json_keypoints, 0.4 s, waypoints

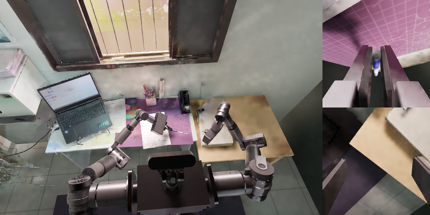R 342 -311 146, 0 0 -100, 66 -75 0, 52. L 496 -60 46, -12 -71 -69, 92 -34 19, 6. Camera -159 38 1314, 56 -3 -83, -8 -100 -2
{"right": {"points": [342.5, -311.0, 265.7, 318.6, -283.8, 145.8, 366.3, -337.9, 145.7]}, "left": {"points": [510.1, 25.1, 129.1, 507.5, -64.7, 48.5, 483.9, -55.9, 43.5]}}

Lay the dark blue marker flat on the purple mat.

{"right": {"points": [342.5, -311.1, 265.7, 318.9, -284.2, 145.8, 365.8, -337.5, 145.6]}, "left": {"points": [511.6, 25.7, 120.6, 508.0, -63.4, 39.5, 486.7, -55.5, 35.0]}}
